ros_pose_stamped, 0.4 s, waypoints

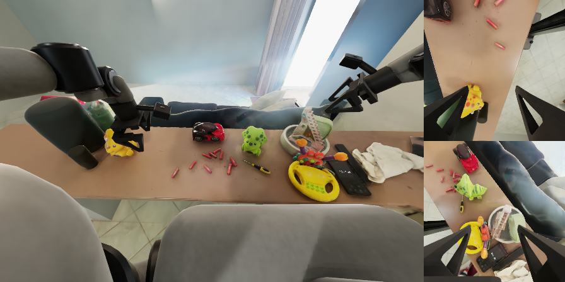R 458 -339 254, 34 43 -84, 79 -61 0, 89. L 365 277 188, 0 -4 -100, -99 -11 0, 90. Base. Camera 64 61 491, 69 -1 -73, 0 -100 0
right_pose: {position: {x: 0.4582, y: -0.3394, z: 0.2540}, orientation: {x: -0.859, y: -0.424, z: -0.258, w: 0.125}}
right_gripper: {position: 0.0888}
left_pose: {position: {x: 0.3652, y: 0.2765, z: 0.1878}, orientation: {x: 0.746, y: -0.666, z: 0.016, w: 0.015}}
left_gripper: {position: 0.0898}
base: {forward: 0.0000, left: 0.0000, turn_left: 0.000}

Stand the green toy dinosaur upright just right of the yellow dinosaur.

right_pose: {position: {x: 0.4582, y: -0.3394, z: 0.2540}, orientation: {x: -0.859, y: -0.424, z: -0.258, w: 0.124}}
left_pose: {position: {x: 0.3769, y: 0.2072, z: 0.1914}, orientation: {x: 0.592, y: -0.806, z: -0.014, w: -0.016}}
left_gripper: {position: 0.0900}
